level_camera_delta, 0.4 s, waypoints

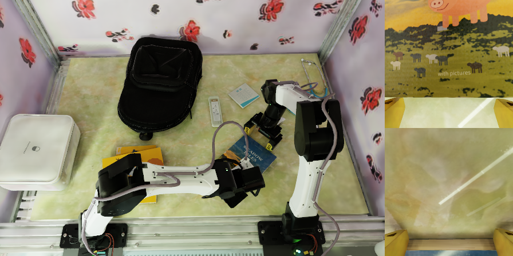R 245 929 497, -18 96 -19, 73 0 -68, 75. L 112 887 314, 13 91 38, 64 22 -74, 79. Camera 942, 0 86 51, 100 0 0

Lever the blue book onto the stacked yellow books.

R487500473488499505499 L527462520532497489501
